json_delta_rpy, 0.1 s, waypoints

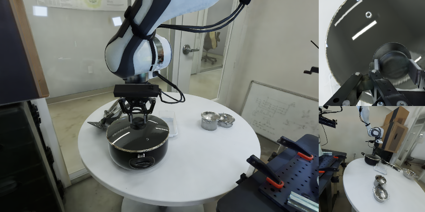R 555 294 159, 1 -1 -100, 56 83 -1, 46. Camera 42 555 515, 73 -51 -45, -56 -83 3

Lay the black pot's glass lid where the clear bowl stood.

{"arm": {"position": {"x": -30.3, "y": -40.8, "z": 40.7}, "rotation": {"roll": 0.4, "pitch": 0.2, "yaw": 0.2}, "grip": 0.07}}
